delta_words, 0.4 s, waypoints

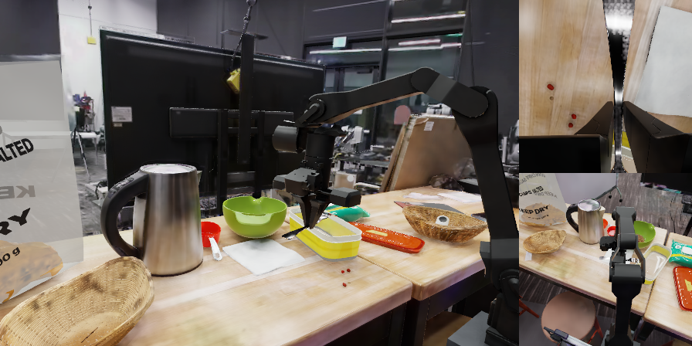R 120 220 646, -5 100 -2, -74 -3 67, 6. Camera 339, 1 18 98, 100 -5 0

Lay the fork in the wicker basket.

R right 62 up 1 away 119 tipaway 2 cw 24 tipleft 1 close 6
